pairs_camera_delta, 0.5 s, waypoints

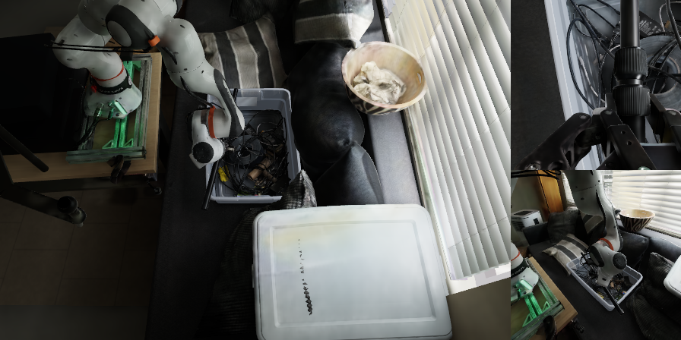R -139 -102 1452, 8 -13 99, 98 18 -5, 33. Camera 1149, 0 -45 -89

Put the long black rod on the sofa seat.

position x=-118 y=+150 z=-79 rotation rx=-2.3 ry=-11.5 rz=-4.8 grip=-33
